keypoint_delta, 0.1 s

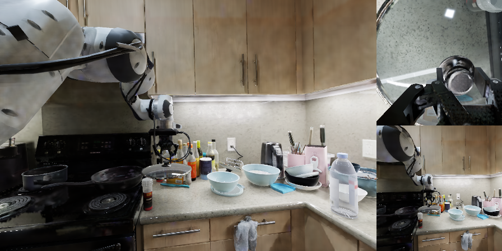R -122 199 798, 0 100 -2, -100 0 10, 45. Camera 396, 0 1 100, 100 3 0

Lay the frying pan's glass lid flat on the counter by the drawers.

R545476477461500508541500501
